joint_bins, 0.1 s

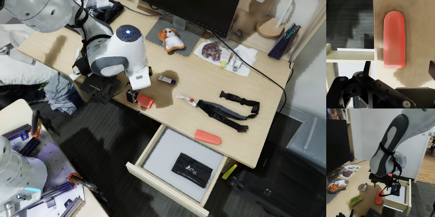R joints 32 26 -28 -135 33 159 48, 504 -2 81, 3 0 -100, 94 33 3, 87. Camera 231 -433 931, 30 34 -89, 74 -67 0

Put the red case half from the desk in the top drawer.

128 128 128 129 128 127 128 255
